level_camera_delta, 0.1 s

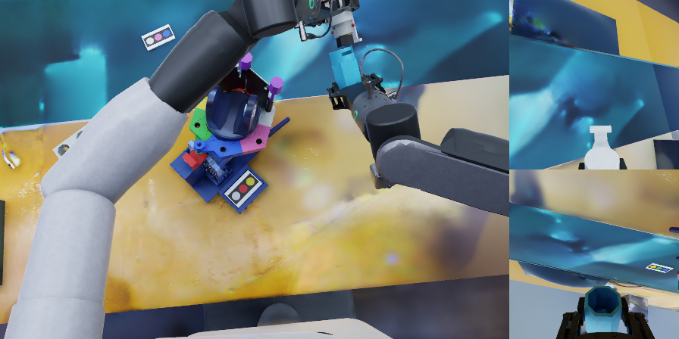R 133 664 327, -6 73 68, -96 14 -23, 42. L 107 601 431, 49 76 44, 84 -54 -1, 42. Camera 854, -6 97 25, 100 6 0

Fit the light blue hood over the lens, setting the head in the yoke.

R499496507500500500458 L500500500500500500458
